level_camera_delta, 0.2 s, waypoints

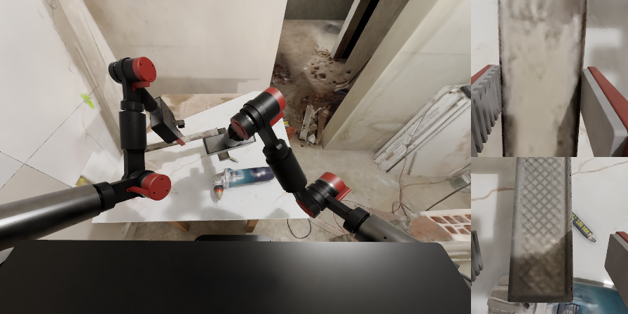R -41 460 359, -19 85 49, 94 1 34, 60. L -219 499 432, 24 97 8, 34 0 -94, 37. Base. Head 0 56. Camera 643, 1 82 57, 100 -1 0

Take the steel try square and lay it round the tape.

R559499522494514507501 L500500500500500500463 B500500501 E500500
